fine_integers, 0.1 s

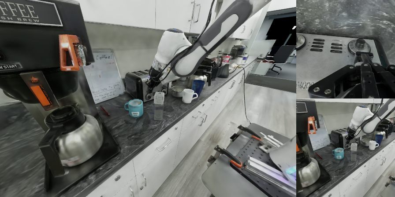R 620 269 110, 42 7 -90, -16 99 0, 0. Camera 130 583 368, 75 -45 -49, -52 -85 -2
61952,26880,10960,-2163,26928,524,13

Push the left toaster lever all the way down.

62461,27150,8234,-1949,26992,402,10
